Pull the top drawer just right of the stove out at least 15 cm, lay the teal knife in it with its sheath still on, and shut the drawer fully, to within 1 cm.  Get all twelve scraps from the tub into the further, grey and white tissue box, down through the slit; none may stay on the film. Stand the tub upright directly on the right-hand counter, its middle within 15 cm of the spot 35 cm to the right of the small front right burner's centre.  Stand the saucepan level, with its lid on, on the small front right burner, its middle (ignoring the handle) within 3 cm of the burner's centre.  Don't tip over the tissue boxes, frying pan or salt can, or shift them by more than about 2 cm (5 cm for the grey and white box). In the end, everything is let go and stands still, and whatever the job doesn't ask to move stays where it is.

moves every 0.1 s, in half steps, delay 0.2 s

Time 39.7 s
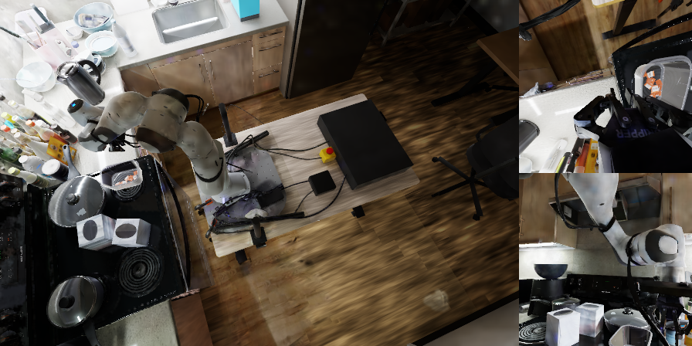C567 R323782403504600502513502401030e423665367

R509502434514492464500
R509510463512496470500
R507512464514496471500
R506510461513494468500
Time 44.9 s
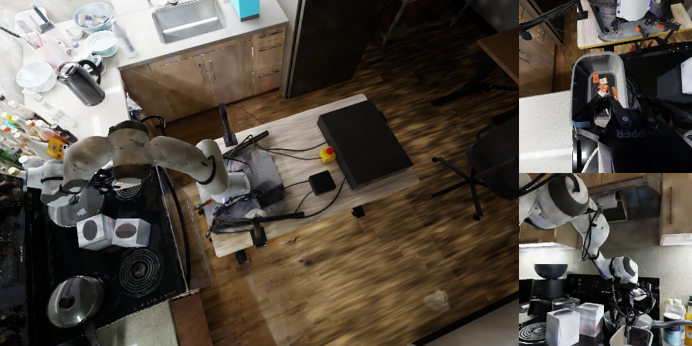C567 R323793360556580523524511403036e392685349

R509506494498508506500
R509506494498508506500
R509506494498508506500
R509504494497508505500
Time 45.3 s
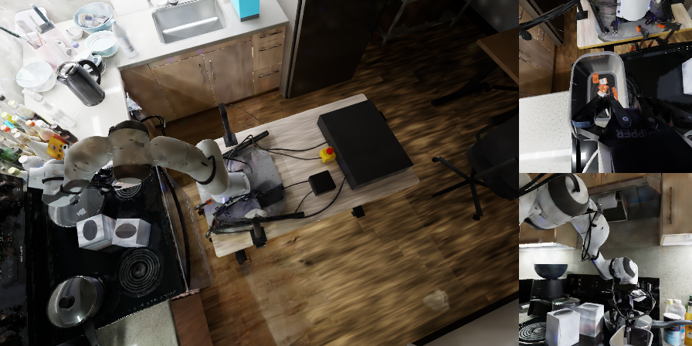C567 R323794360556580523523511403036e392685349

R509500494498506503500
R507496497
R504496498
hold
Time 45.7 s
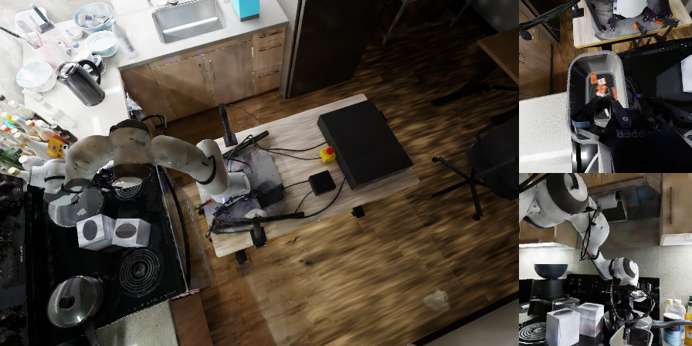C567 R324795360555581520520510403036e393684350

hold
hold
R497504501
R497502501
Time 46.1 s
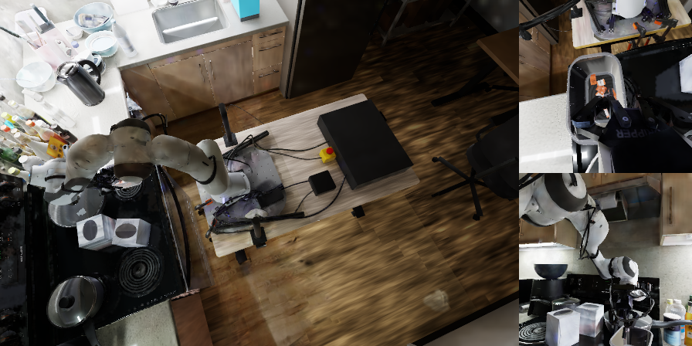C567 R325794359555582519519510402036e394683350

R497502501
R497502501
R497502501
R497502501
R497502501
R497502501
R497502501
R497502501
R497502501
R497502501
R497502501
R497500501
R496500500
R496500500
R496500500
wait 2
